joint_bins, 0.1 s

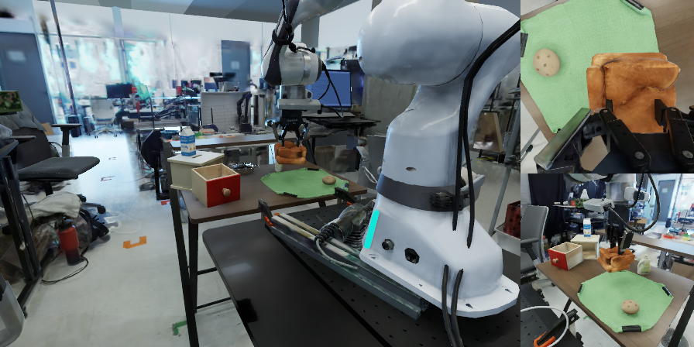R joints -2 22 -4 -121 2 145 9, 581 -58 138, 1 1 -100, 28 96 1, 51. Camera -311 396 350, 89 -34 -30, -35 -94 0

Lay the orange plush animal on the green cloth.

128 131 127 130 129 129 129 31
